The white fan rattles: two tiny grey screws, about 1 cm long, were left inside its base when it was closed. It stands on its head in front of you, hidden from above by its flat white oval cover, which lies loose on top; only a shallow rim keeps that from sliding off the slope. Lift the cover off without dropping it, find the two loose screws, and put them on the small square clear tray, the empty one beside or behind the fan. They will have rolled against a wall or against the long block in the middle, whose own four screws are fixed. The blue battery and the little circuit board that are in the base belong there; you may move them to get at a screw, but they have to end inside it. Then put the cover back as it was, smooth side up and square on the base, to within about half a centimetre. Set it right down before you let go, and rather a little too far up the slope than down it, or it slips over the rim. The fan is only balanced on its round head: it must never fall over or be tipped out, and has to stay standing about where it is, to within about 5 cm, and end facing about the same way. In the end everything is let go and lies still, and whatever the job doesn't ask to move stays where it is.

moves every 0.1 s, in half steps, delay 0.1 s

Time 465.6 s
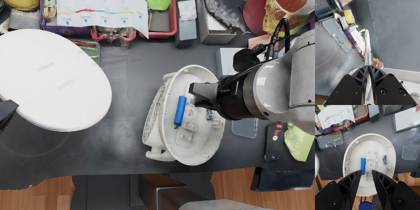C574 R542622273480598509596521484026e633550281 L463605269545544577531411532008e469565148

R484530499
R494524499e494538501
R500514500e500532498
R498506498
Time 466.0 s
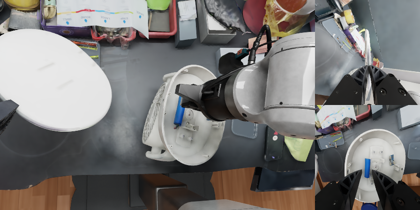C574 R538627273479597509596522482026e630557282 L463605269545544577531411532008e469565148

hold
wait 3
R500508500
R500516500
R498530500
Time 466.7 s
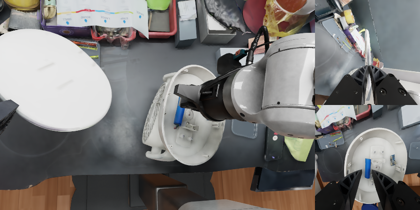C574 R538627274479597509596522482026e630559282 L463605269545544577531411532008e469565148

R498538500498500498500
R498534500e492530499
R498526500e494528497
R496516498
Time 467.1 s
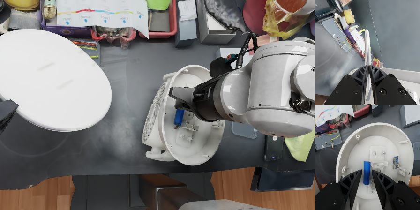C574 R538634274480598509596521481026e629562282 L463605269545544577531411532008e469565148

R498510500
R500506500500500498495
R500504498500500498495
R502502498500500500490
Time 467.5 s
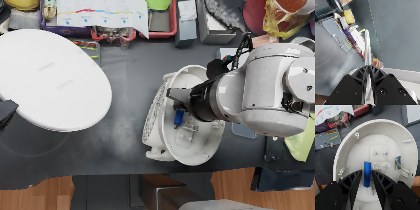C574 R537635274480598509596521481023e628564282 L463605269545544577531411532008e469565148

R502502500500502500490
R502502500500500500491
R502502498500500500491
R502502498500500500495
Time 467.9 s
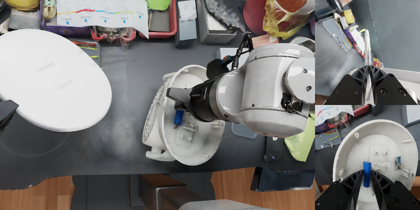C574 R537635274480598509596521481018e628564282 L463605269545544577531411532008e469565148

R502500498500500500495
R500500498500500500495
R500500500500500500505
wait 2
R502496500
R502494498
R506482499
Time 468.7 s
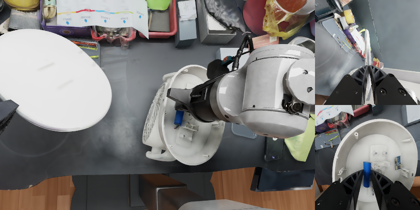C574 R537635274480598509596521481018e628564282 L463605269545544577531411532008e469565148

R508470499
R514462497498502500500
R521460492498504500500
R529476485494514499500
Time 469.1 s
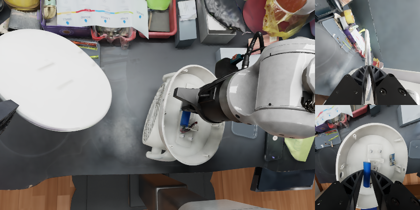C574 R540630272481598508596520480018e631562281 L463605269545544577531411532008e469565148

R534492477488522497500
R543510468482526496500
R546518462480530496500e541534469
R546524462478532496500e541538466
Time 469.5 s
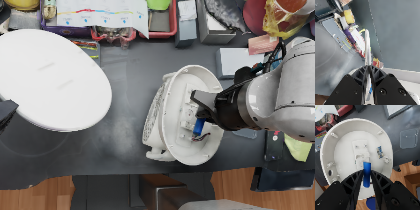C574 R550631266485599499591514460018e638564277 L463605269545544577531411532008e469565148

R541524464480530496500
R531528473486522497500
R520532480490514499500
R507534487494508499500
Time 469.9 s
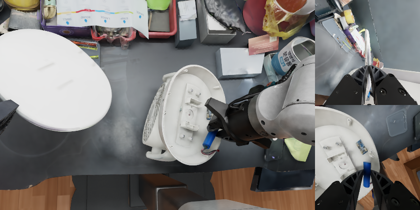C574 R556636260486599491584507446018e644569272 L463605269545544577531411532008e469565148

R499534494e499532490
R496528498e495530493
R494520497
R496510504
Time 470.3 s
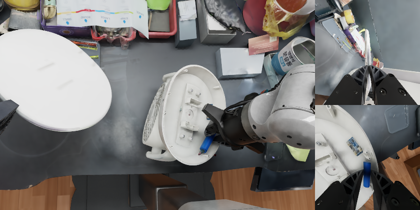C574 R556642258486599490582506444018e644574270 L463605269545544577531411532008e469565148

R498506502
R498504502
hold
hold
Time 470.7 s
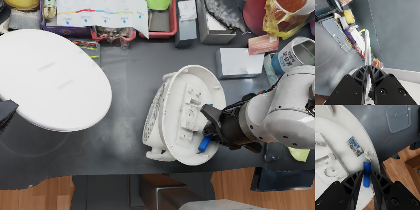C574 R556643259486599490582506444018e644574270 L463605269545544577531411532008e469565148

hold
hold
R500500502500500500514
R500500502500500500506
hold
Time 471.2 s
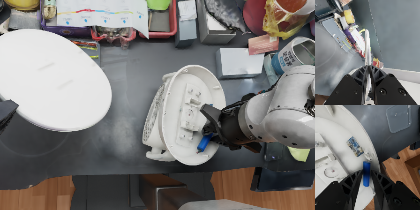C574 R556643259486599490582506444024e644574270 L463605269545544577531411532008e469565148

hold
hold
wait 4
R500494500
R500490500
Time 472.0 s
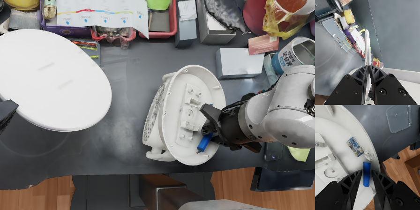C574 R556643259486599490582505444024e644574270 L463605269545544577531411532008e469565148

R502478502
R504468502
R505458508504492500500
R505452510506486501500
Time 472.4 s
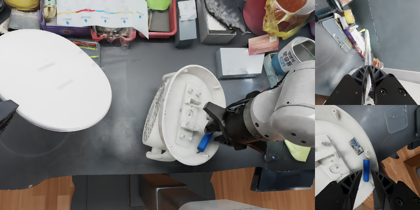C574 R556638259487599489583505445024e645572270 L463605269545544577531411532008e469565148

R503458512510472503500
R501466514512460503500
R501474516514448503500
R497480516516440503500
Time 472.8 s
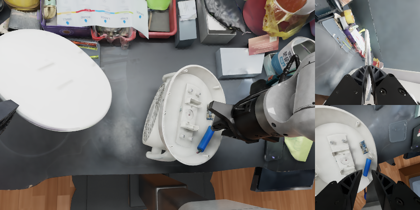C574 R557631261487599493594509467024e644567272 L463605269545544577531411532008e469565148

R497484516516438503500
R497486514516438503500
R497486514516440503500e497454512
R495486514516440503500e495444512
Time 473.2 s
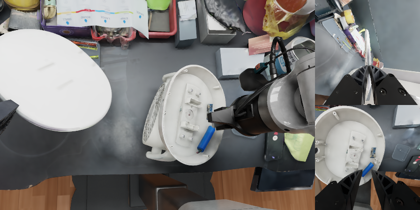C574 R556627265486599499597514519024e643562274 L463605269545544577531411532008e469565148

R491488515516438501500
R483490515514438501500
R472494518514440499500
R466494521514440499500e456450526
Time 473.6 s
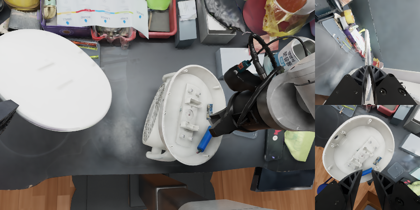C574 R553625268485599502581511557024e640555277 L463605269545544577531411532008e469565148

R460494519512438499500e451444528
R466496525514438495500
R462502519512442497500
R460504517510446499500
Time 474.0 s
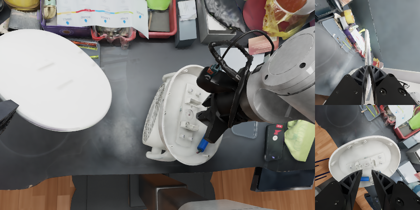C574 R545624273485599505542502591024e631549282 L463605269545544577531411532008e469565148

R469512511506460499500e467498513
R475518510504472498500e467468511
R489522507504484498500
R497520506502494498500
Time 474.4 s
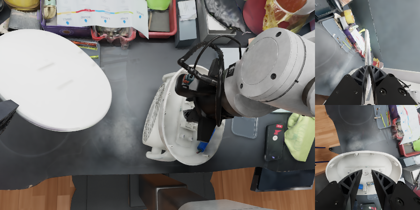C574 R539626275484598506522498598024e625548284 L463605269545544577531411532008e469565148

R500512498e492484501
R500506498e494478501
hold
hold
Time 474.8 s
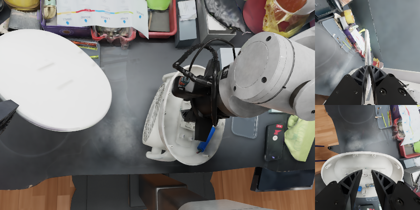C574 R539628275484599506520498598024e623546284 L463605269545544577531411532008e469565148

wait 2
R500508500
R498516502
R498526500e484484503
R496532500e478476504
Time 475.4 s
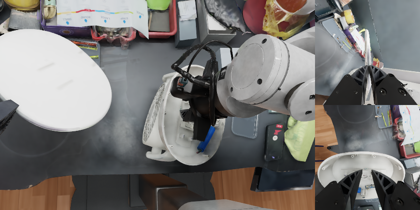C574 R539631275484599505520498598024e623547285 L463605269545544577531411532008e469565148

R502530504
R500526502
R498520500e478478502
R498514498e474462502
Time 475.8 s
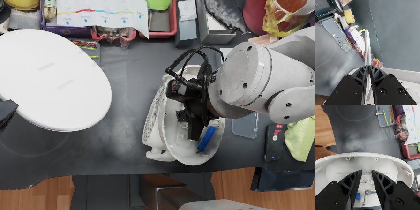C574 R538637275483598505521499598024e619544285 L463605269545544577531411532008e469565148

R504508504
R502504502
R500502500502500500495e488480499
R500500500502500500495e488480499
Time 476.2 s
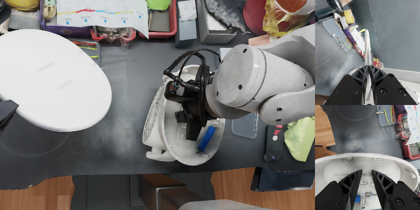C574 R538637275484599506520498598023e617540285 L463605269545544577531411532008e469565148

R502502500500500498495
R502502498498500498495
R500500500500500500495
R500500500500500500495
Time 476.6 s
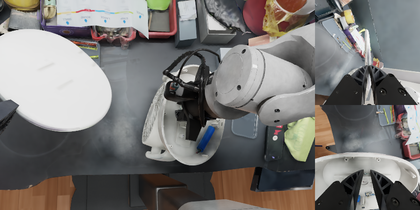C574 R538638276485599506520497598017e616538285 L463605269545544577531411532008e469565148

R500500498500500500495
R500500498500500500495
R500500498500500500495
R500500498500500500495
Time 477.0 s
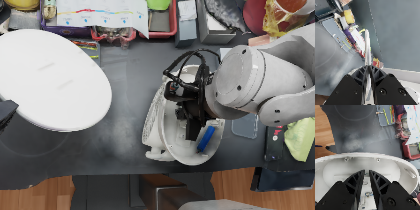C574 R538637275484599506520497598011e616538285 L463605269545544577531411532008e469565148

R500500500500500500495
R500500500500500500495
R500500500500500500509
hold
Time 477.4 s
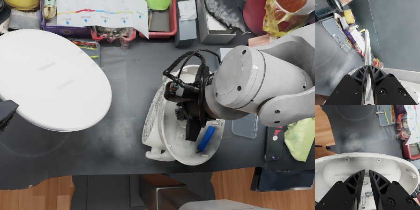C574 R538637275484599506520497598011e616538285 L463605269545544577531411532008e469565148

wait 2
R502496500
R502494500
R504480498e493460491
R504468498e493444485
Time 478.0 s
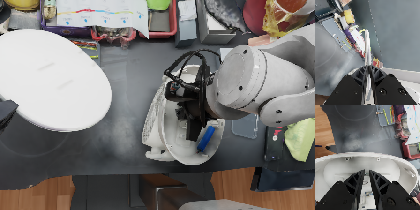C574 R538636275484599506521498598011e616536285 L463605269545544577531411532008e469565148

R508450501
R510438497
R522440496500504500500
R535450495500506500500e529436462
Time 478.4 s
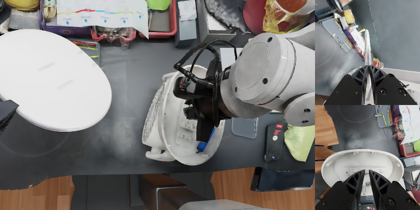C574 R541627274485599505521498598011e618526281 L463605269545544577531411532008e469565148

R561484493498512498500e539448463
R585512495497518494500
R605540489493522491500
R612554488493526493500
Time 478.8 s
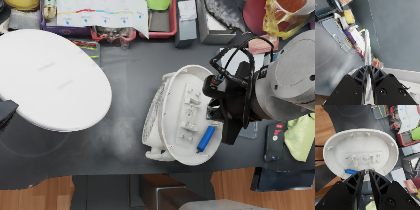C574 R554625273488599505530499595011e627519275 L463605269545544577531411532008e469565148

R614566484493526493500e571522474
R610568486493524493500e563524471
R605570491495520493500
R599576493495520493500
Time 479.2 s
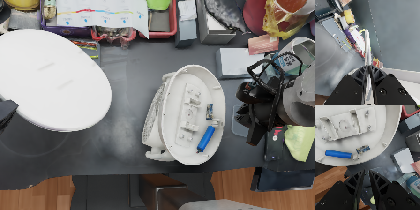C574 R577638272494600503545500589011e641524270 L463605269545544577531411532008e469565148

R593580490495518493500
R591582496497518494500
R579584497496516496500
R568586498496514496500
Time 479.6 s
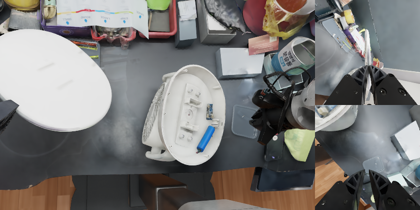C574 R595654271498600502555500584011e650534266 L463605269545544577531411532008e469565148

R548580498496510496500
R530572499498506498500
R514550501
R506534499
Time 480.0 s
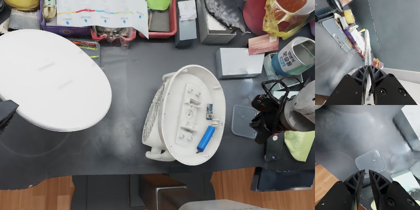C574 R603669271500600500560500580011e651542268 L463605269545544577531411532008e469565148

R500516502
R500506504
R497500506
R498500504
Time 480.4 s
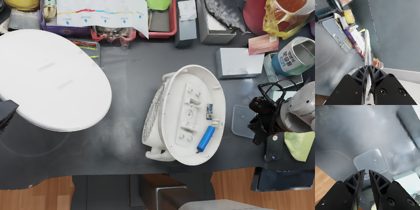C574 R604672270500600500560500580011e650544269 L463605269545544577531411532008e469565148

R498500504
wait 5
R500506500
R500512500
R502524500
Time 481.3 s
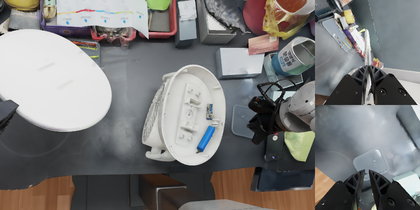C574 R603673271500600500560500580011e650545269 L463605269545544577531411532008e469565148

R500530502
R500532500
R500530500
R500520498
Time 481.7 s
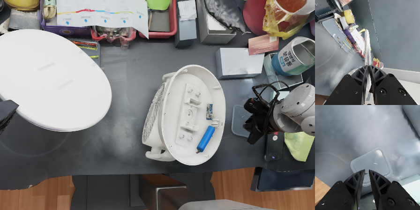C574 R604680271500600500560500580011e648549272 L463605269545544577531411532008e469565148

R500510500
R498502500500500500514
R500500500500500500514
R500484498500500500509
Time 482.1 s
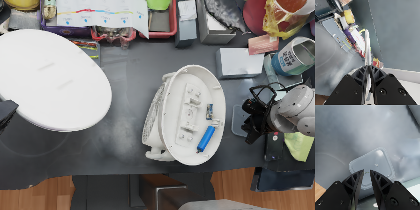C574 R604681271500600500560500580019e647550272 L463605269545544577531411532008e469565148

R498468498
R498446496498504500500
R496432496498508500500
R484426495500522500500
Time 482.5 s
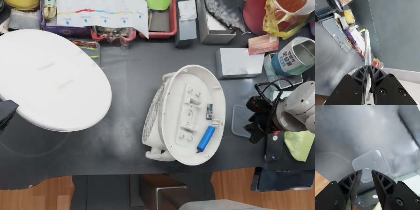C574 R603673271500600500562500579024e649546270 L463605269545544577531411532008e469565148

R477424492502532498500e531478465
R463426493502544498500e522486474
R453430492504556500500
R449434491504560500500
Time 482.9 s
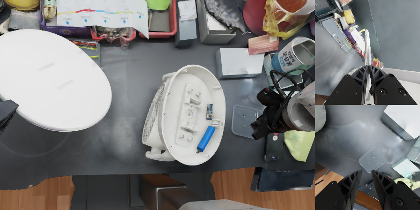C574 R598658270503600501582497558024e654540265 L463605269545544577531411532008e469565148

R447436487502558500500
R439438489500558502500
R431438486498558504500
R421440485495556508500
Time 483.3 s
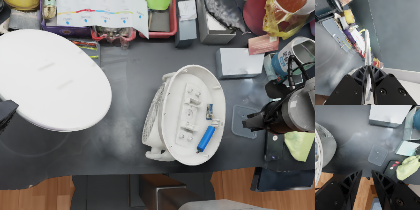C574 R586644267503600499600497508024e651540267 L463605269545544577531411532008e469565148

R413444482493556509500
R411446480493556511500e509606509
R408446478491558515500
R412460478491554515500
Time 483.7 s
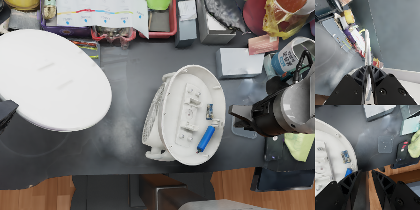C574 R569633263495600494594503465024e648550270 L463605269545544577531411532008e469565148

R423478481493542513500
R447502487495526508500
R465516489498516504500
R482522494500508502500e490544499
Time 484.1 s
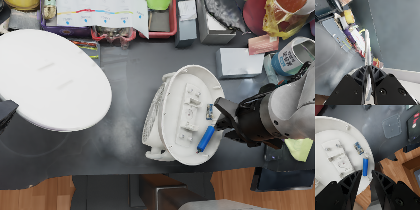C574 R557632260487599493583507444024e645564272 L463605269545544577531411532008e469565148

R494522495e497544492
R496512496
hold
hold
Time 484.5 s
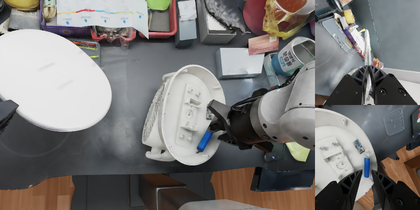C574 R556635259487599492582507444024e644569272 L463605269545544577531411532008e469565148

hold
R500508500
R498516500
R498530496498498498500
R498536496
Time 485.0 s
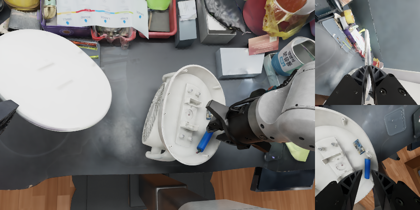C574 R556637260487599493583507444024e644570272 L463605269545544577531411532008e469565148

R498532496
R498526496e497522494
R500518496e499520494
R500512496
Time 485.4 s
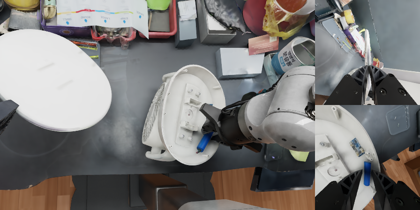C574 R555643259488599492583506444024e643573271 L463605269545544577531411532008e469565148

R500506500500500500495
R500502500500500500495
R500502498500500500490
R500502498500500500490
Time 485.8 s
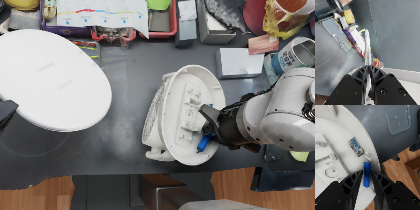C574 R555643259488599492583506444019e643574271 L463605269545544577531411532008e469565148

R500502498500500500491
R500502498500500500495
R500500498500500500495
R500500500500500500495
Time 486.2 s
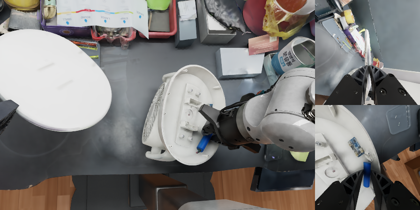C574 R555643259488599492583506444018e643574271 L463605269545544577531411532008e469565148

R500500500500500500505
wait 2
R500496500
R502490500
R504474502
R503458506
R490452519506492503500
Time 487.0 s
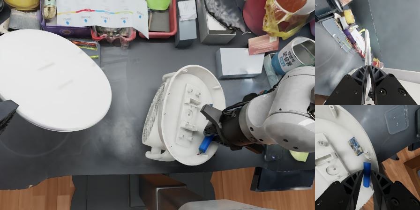C574 R556639259488599492583505444018e642572272 L463605269545544577531411532008e469565148

R480450526510484503500
R463456535516474503500
R450462546520468506500
R446466547520466506500
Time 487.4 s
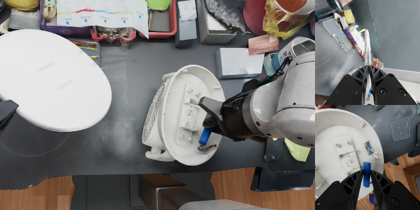C574 R549631265486599499591512461018e637568276 L463605269545544577531411532008e469565148

R445468549520468506500
R452486540516476505500
R461500531512482505500
R475520516506490501500e477488512
